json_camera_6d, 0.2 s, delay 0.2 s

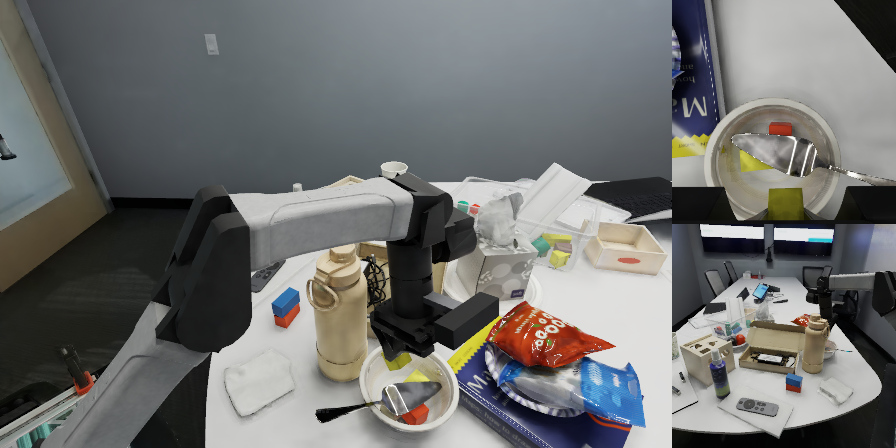R 92 193 540, 13 95 29, -79 27 -54, 26. Camera 569, -4 -85 -52
{"arm": {"position": [0.092, 0.193, 0.540], "rotation": [0.594, 0.160, -0.789, -0.794, 0.275, -0.542], "gripper": 0.026}}

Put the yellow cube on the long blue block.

{"arm": {"position": [0.090, 0.196, 0.542], "rotation": [0.601, 0.164, -0.782, -0.791, 0.262, -0.553], "gripper": 0.020}}
